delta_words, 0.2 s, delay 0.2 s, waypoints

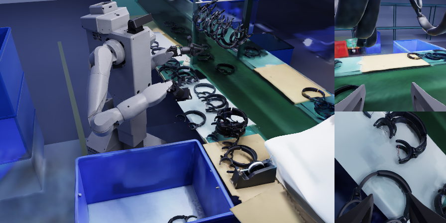R 129 971 1564, 57 67 47, 82 -40 -40, 42. L 252 840 2038, 99 -7 8, 8 0 -100, 56. Camera 1128, 0 56 83, 100 0 0

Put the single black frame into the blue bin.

R right 66 down 11 away 26 tipnear 11 ccw 16 tipleft 5 close 1 L tipaway 0 open 1
